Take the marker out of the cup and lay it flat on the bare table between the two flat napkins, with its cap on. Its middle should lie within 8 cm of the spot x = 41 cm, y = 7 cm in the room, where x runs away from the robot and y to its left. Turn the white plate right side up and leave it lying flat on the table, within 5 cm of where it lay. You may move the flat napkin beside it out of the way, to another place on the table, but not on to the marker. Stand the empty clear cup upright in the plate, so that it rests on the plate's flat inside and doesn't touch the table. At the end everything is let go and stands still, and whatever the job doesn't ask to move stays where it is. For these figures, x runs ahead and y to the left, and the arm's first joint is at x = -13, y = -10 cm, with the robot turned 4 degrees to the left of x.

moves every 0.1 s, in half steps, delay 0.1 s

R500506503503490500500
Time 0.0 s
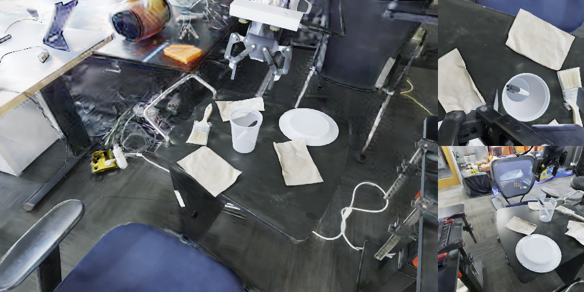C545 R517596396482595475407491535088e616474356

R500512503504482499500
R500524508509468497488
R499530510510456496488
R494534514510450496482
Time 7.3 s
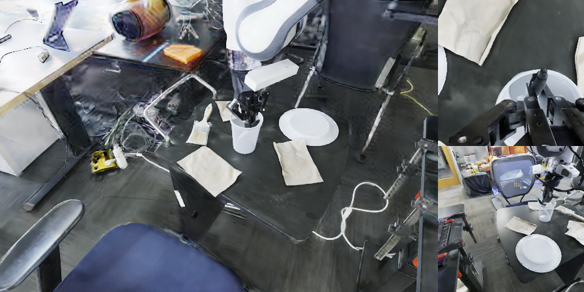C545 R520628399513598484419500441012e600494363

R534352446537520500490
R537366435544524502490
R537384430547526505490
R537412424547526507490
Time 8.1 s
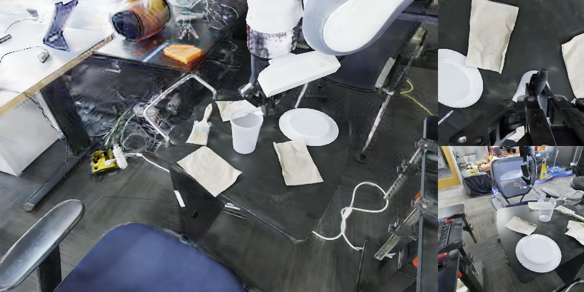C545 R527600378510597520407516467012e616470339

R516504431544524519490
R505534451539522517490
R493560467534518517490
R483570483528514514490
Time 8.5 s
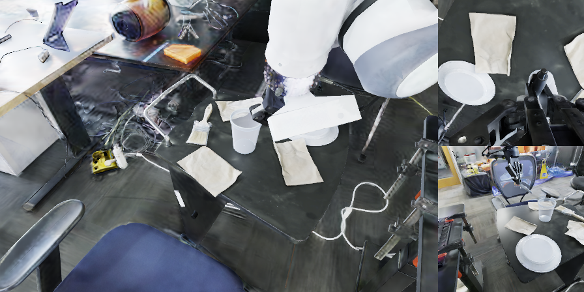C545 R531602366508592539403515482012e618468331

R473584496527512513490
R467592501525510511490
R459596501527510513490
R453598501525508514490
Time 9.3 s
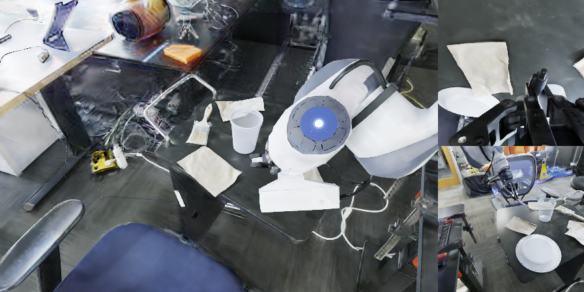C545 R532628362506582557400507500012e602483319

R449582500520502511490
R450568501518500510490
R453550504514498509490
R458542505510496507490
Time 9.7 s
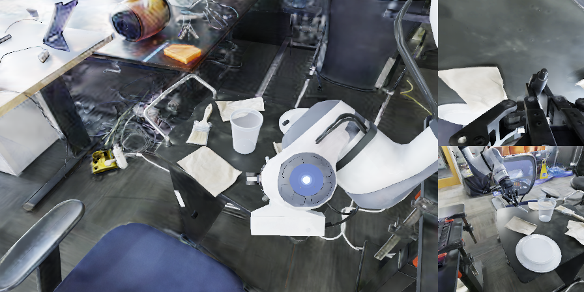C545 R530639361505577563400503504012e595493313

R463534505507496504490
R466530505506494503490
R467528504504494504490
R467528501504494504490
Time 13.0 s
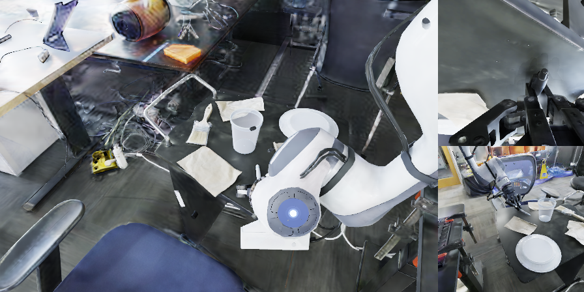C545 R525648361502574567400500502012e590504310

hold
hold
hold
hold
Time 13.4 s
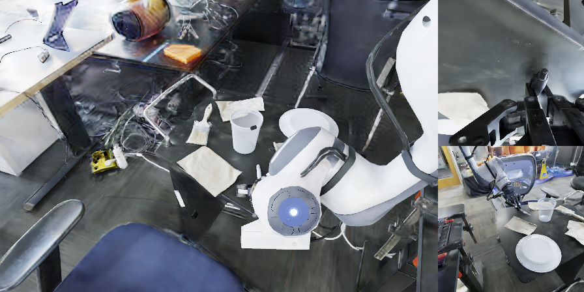C545 R525648361502574567400500503012e590503310

hold
R500500500500500500521
R499500499500500500521
R499500499500500500520
R499500499500500500511
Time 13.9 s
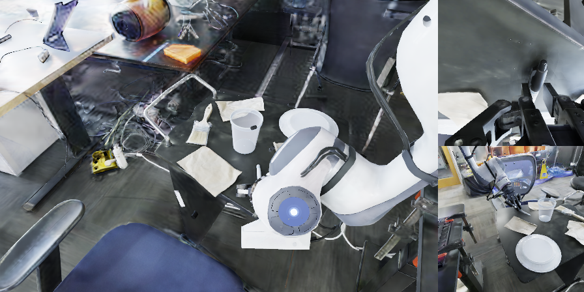C545 R525648361502574567400500503026e590503310

R499484493
R499470487
R504454487494492491500
R514444492489484483500
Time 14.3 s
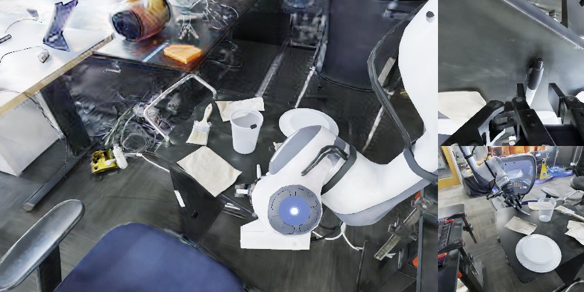C545 R525647360501575566400500502032e591502311

R524454504483474474500
R531468517479468470500
R534482526475462469494
R532492530475460469494
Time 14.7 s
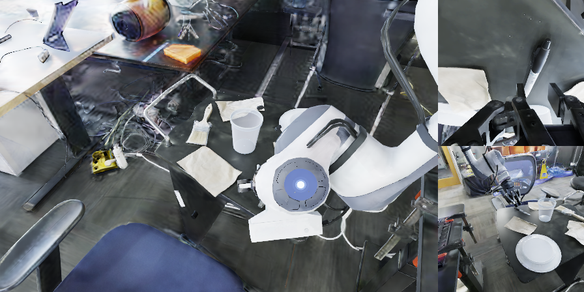C545 R526641360502579561401510490032e594494316

R535496530475458469493
R534496529473456470500
R535494527473456470495
R535492530475456472500
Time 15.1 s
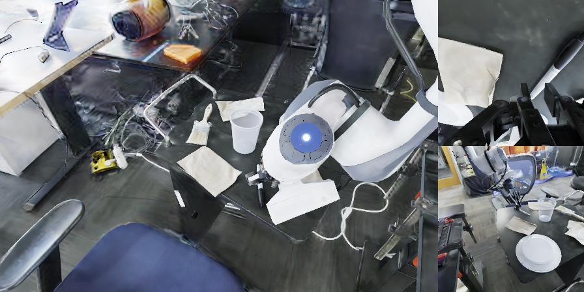C545 R531640365504586551408522469023e596489326

R537490531473456473495
R539492531473456473500
R544492533473456473494
R545492534472456474500
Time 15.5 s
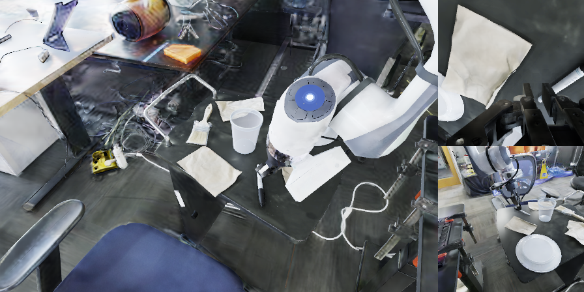C545 R536639371506591541421529446018e599485337

R545492534472456474492
R545490534472456474500
R546490536470456476493
R548490537470458476500
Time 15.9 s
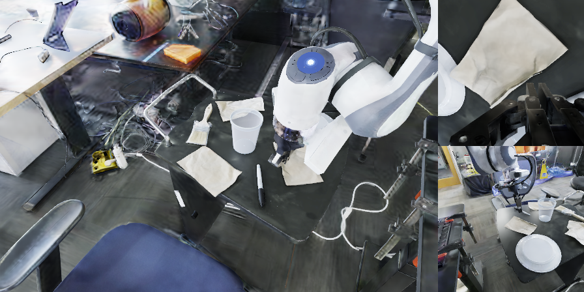C545 R542637377510595531439530426009e603482347

R549488539472460474494
R549488536476464476500
R541490527480470480500
R532504516485478484500
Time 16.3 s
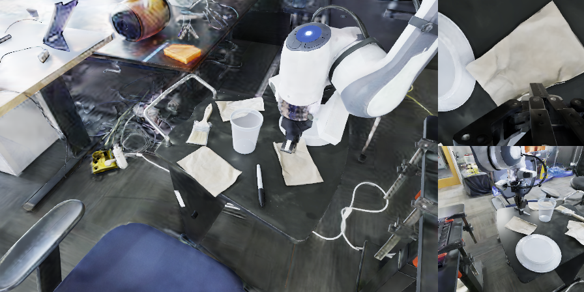C545 R548635384514597521459525412003e609480356

R527516507487484487500
R521522502490488487500
R518526502492492489490
R516530502492494489497
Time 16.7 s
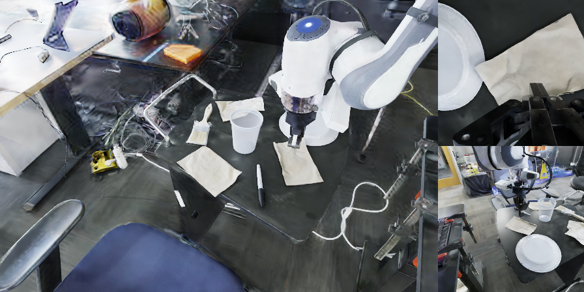C545 R551635386516597517468522408003e611480360

R513534504492494491498
R511536506492494491500
R506532506493496493500
R501528504494498494500
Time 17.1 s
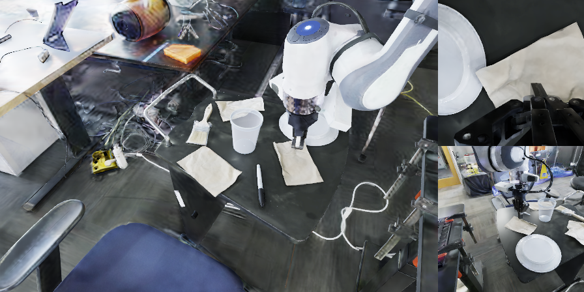C545 R553637387518597516473520406000e610481361

R497524503494500494500
R496520501496502496500
R494518500496502496500
R496518501
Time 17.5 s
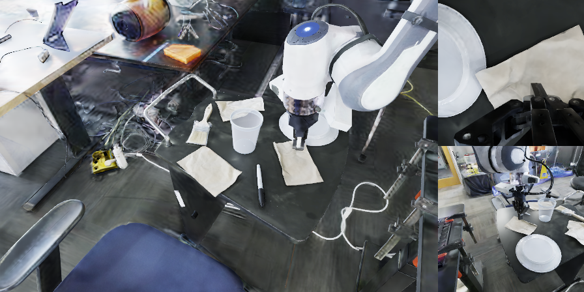C545 R554638387519597515474519405000e610482362

R496518501
R497514503
R499508501
hold
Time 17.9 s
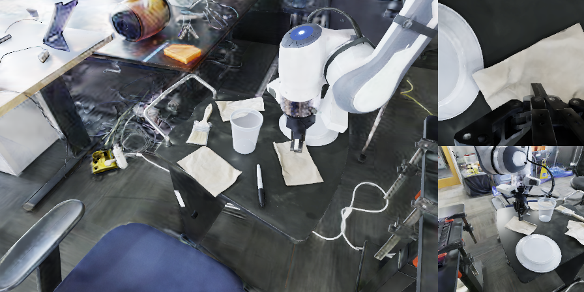C545 R553640387520597513473518405000e609483363

hold
R500494500
R501494499
R503496500
R503496500
R503496500
R503496500
R503496500
R503496500
R503496500
R503496500
R503496500
R504498499
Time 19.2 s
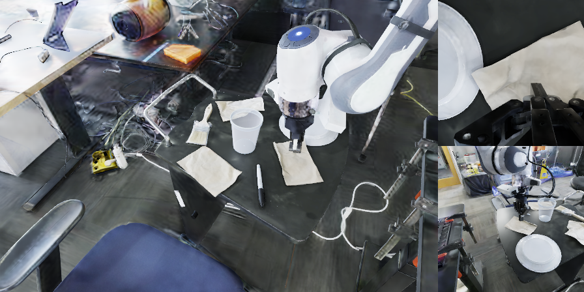C545 R553641387520597513473518405000e608484363

R504498499
R504500499
hold
hold
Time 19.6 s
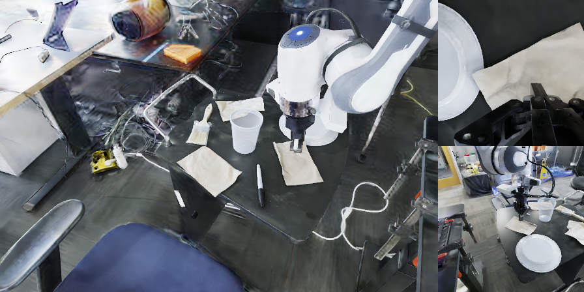C545 R553640387521597513473518405000e609484363

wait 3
R499516501
R499534501
R497554500
R494572500
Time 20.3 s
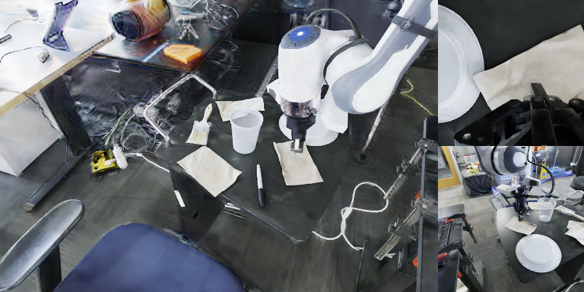C545 R554641387521597513473519405000e608484363

R487572496
R482566496
R473550479
R469534460
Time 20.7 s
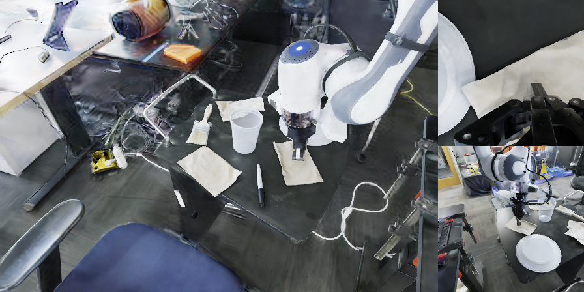C545 R556648385522597512474518405000e605488363

R466524446
R466518438
R472504452
R480492469
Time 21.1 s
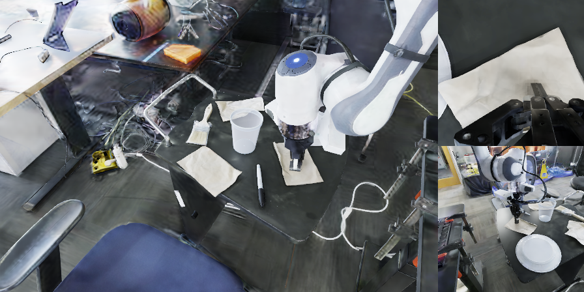C545 R553650378522597513475518405000e603489360

R489460486
R493428496
R499434499
R503450497
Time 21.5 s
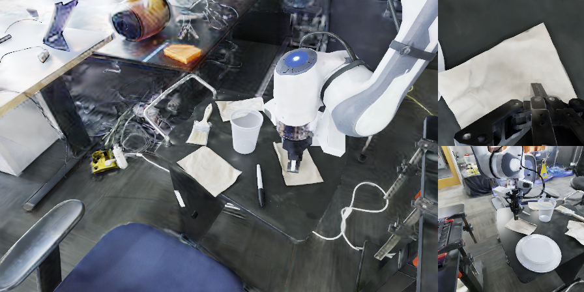C545 R550645375520597514474519405000e603487358

R507476496
R509494494
R507504496
R501504499
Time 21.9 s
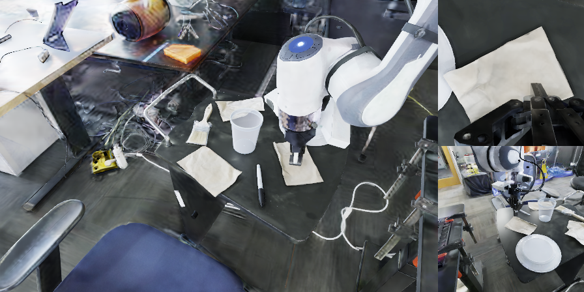C545 R551640375520597514473519406000e607482357

R497504500
R494502500
R494502500
R494502500
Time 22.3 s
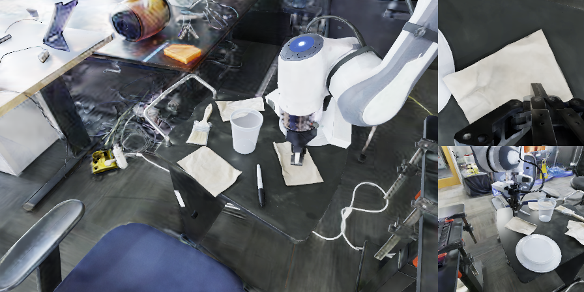C545 R551640375521597513473518405000e607482358

R496502501
R496502501
R496502501
R496502501
R496504501
R499504501
R499504501
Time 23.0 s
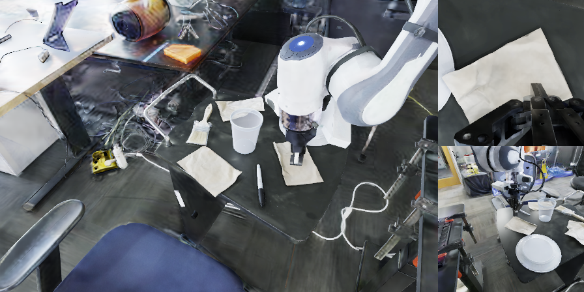C545 R551640375520597513473518405000e607482358

hold
hold
hold
hold
hold
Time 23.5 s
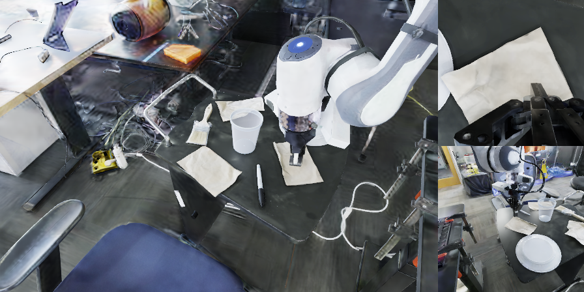C545 R551641375521597513473518405000e607483358

hold
R501514510
R503528520
R505540525
R503546525
R497544523
R493540518
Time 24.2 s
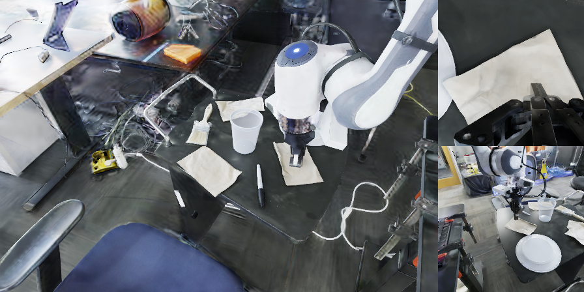C545 R553645378523597513473519406000e605486360

R491530514501496504500
R490524510503496506500
R490522507503496506500
R490522504503496506500
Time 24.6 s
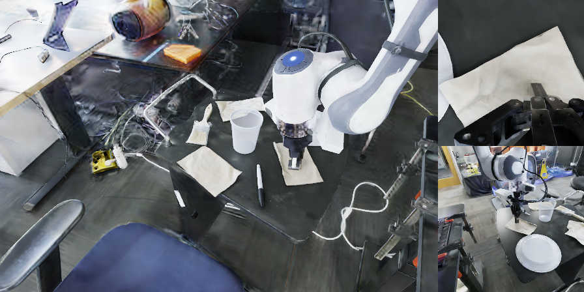C545 R553649379523596512473519406000e603489361

R490524504503498506500
R490524504503498506500
R491520503501498507500
R491518503501498507500
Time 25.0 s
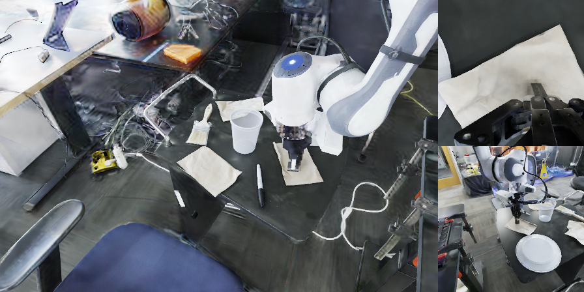C545 R553650379523596513474519405000e602490361

R491518503501500507500
R491518503501500507500
R491518503501500507500
R491518503501500507500
R491518503501500507500
R491518503501500507500
R490518493501500507500
R487518482501500507500
R485518465501500507500
R482516448501500507500
R481516435
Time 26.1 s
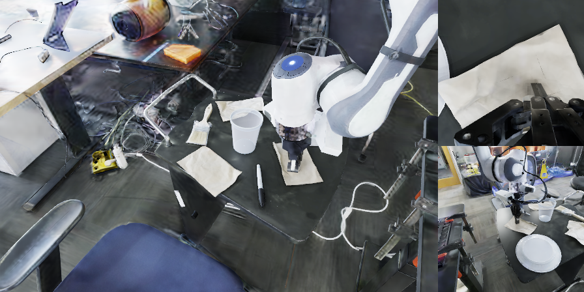C545 R552650378523596513474519405000e601490360

R482516428
R488514436
R492514446
R499496462
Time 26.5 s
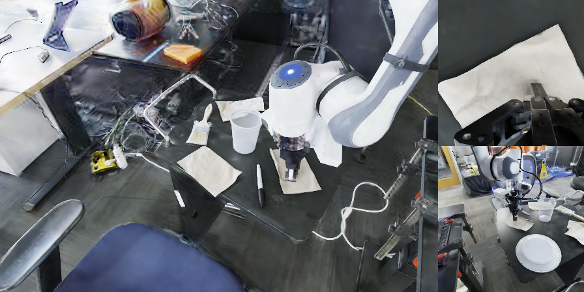C545 R549650371522596514475520405000e600490357

R502478473
R506448480
R509416486
R513422490
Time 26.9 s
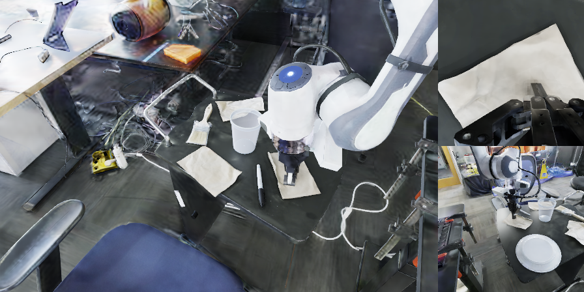C545 R547649368521597514475519405000e600489355

R517436494
R521460496
R521478496
R520488494
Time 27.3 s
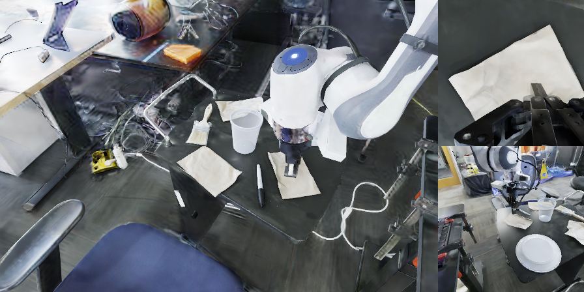C545 R547641368520597514473520406000e604484354

R517490494
R513488496
R506488497
R501492499
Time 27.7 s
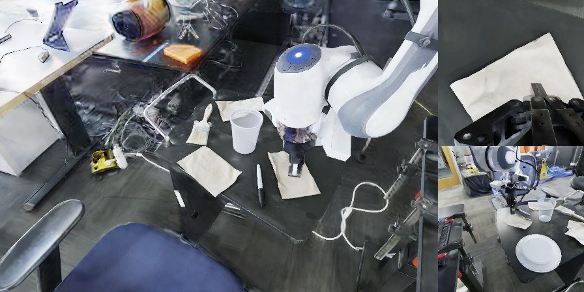C545 R549641367521597513473519406000e605483354

R499496499
hold
R496504499
R496504499
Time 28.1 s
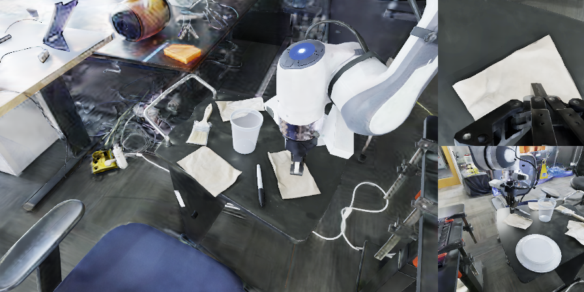C545 R549639367520597513473519406000e606482354

R496504499
R497504500
R496504501
R496504501
R497504500
R497504500
R497504500
R499504501
R499504501
R499504501
R499504501
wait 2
R497500503
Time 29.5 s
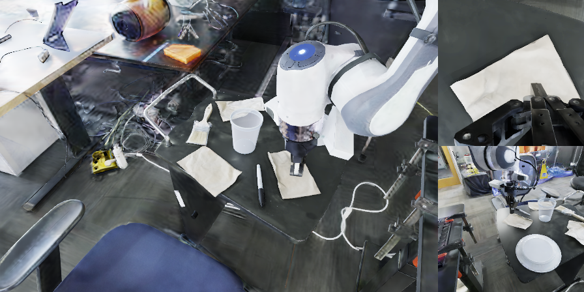C545 R549640367520597513473518405000e606482354

R497500503
hold
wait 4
R511488520492494500500
R524476538483490500500
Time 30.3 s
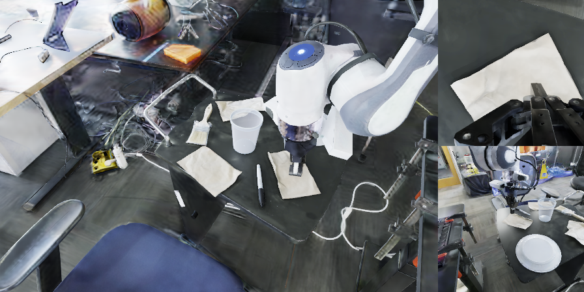C545 R549640367520597513473518405000e606482355

R536464560473488501500
R546454572467486504500
R549450567470486504500
R556456565467484507500
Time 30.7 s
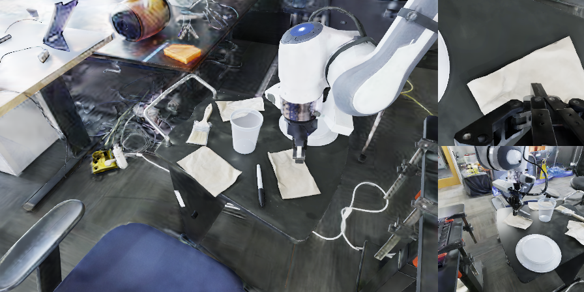C545 R552638377519598502479506402000e611481363

R559464560466482508500
R553472543472484505500
R555480547469482508500
R552488547467482510500
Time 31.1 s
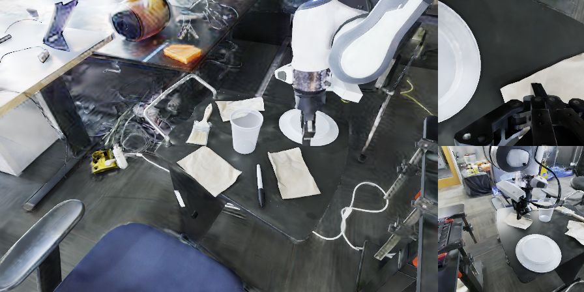C545 R559634389513598487486489402000e621480373

R541490536470484510500
R536500543469484511500
R528504543467484513500
R521506538470486513500
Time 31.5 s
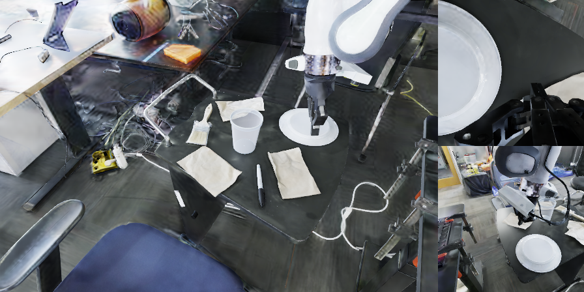C545 R566633397509596475495475403000e629481381

R514516531474490511500
R507522518480492508500
R500524506483492506500
R496520499484494504500
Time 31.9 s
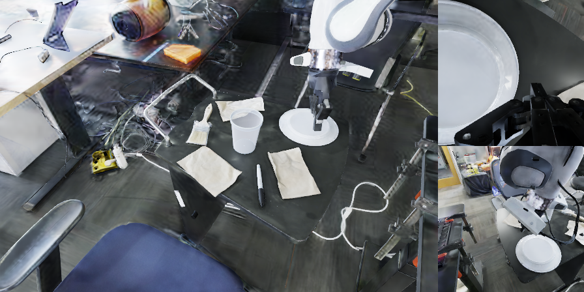C545 R570636404505594465501465406000e634486388

R496514499489496503500
R497510500489496503500
R500508500490496501500
R503508500490496501500
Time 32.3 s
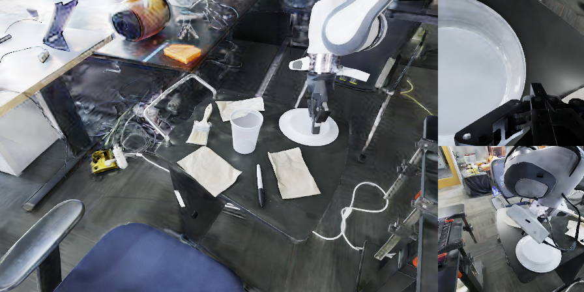C545 R570640405503592462504462408000e635490392

R503506500490496501500
R501502499492498500500
R500496494494498500500
R499492493
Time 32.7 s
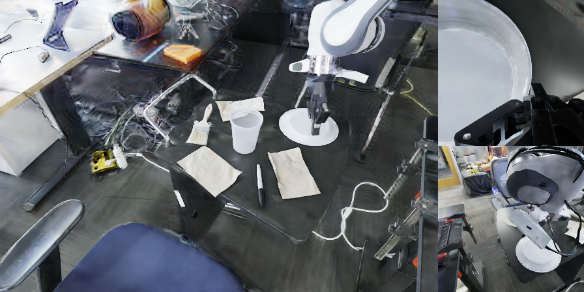C545 R570642406502592460505460409000e635492394

R499490490
R499490490
R500490494
R501494496
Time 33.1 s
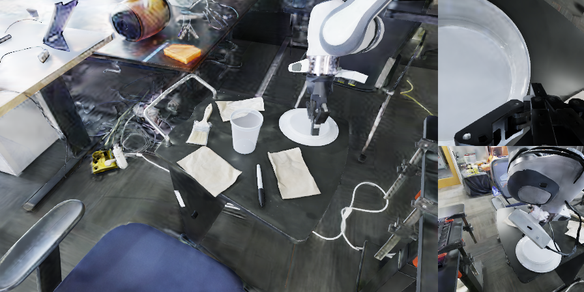C545 R570642406503591459506459409000e635493394

R503496500
hold
hold
hold
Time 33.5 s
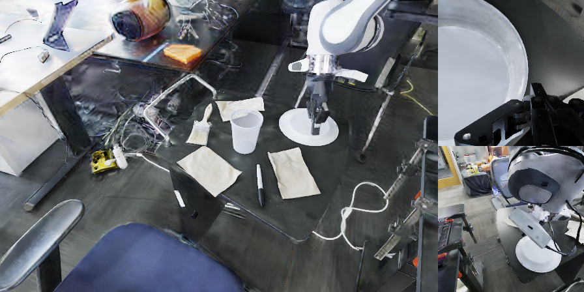C545 R570641406503591458506458410000e636493395

hold
R501516499
R504532499
R504548499
R504560501
R501556510
R497550517
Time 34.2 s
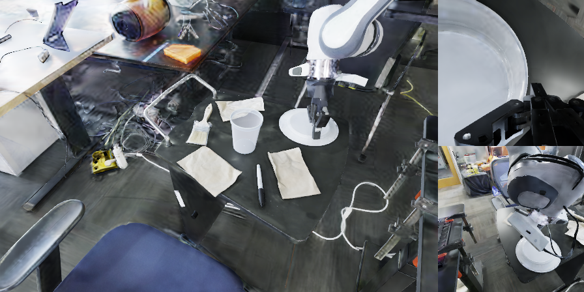C545 R571645404503590456505456410000e636495396

R496536532
R494526545506498500500
R495518561506498500500
R498516569
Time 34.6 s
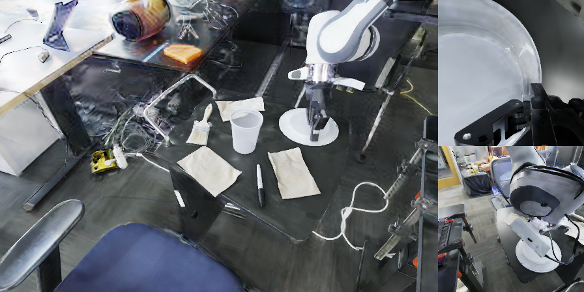C545 R571648407502590456505456410000e635499398

R501516566
R504518561
R503504545
R504488533
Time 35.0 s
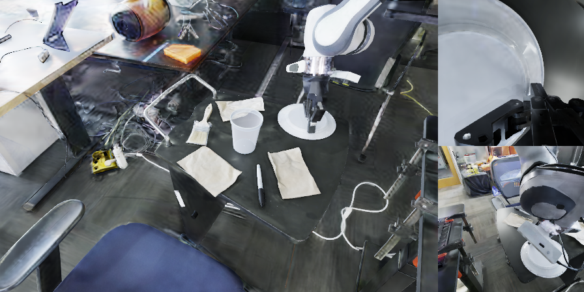C545 R570647415502590456505456410000e636500399

R504466538503498497521
R505446545501498499521
R505450568499498499536
R504460583494498500527
